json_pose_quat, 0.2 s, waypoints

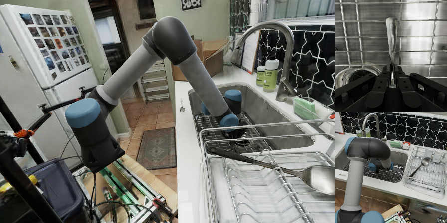R 589 -263 -195, 0 0 -100, -71 70 0, 5. Camera -112 -623 429, 56 70 -45, 72 -68 -17
{"arm": {"position": [0.589, -0.263, -0.195], "rotation": [0.001, -0.384, 0.923, 0.001], "gripper": 0.005}}

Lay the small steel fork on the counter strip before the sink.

{"arm": {"position": [0.585, -0.261, -0.172], "rotation": [0.000, -0.379, 0.925, 0.001], "gripper": 0.000}}
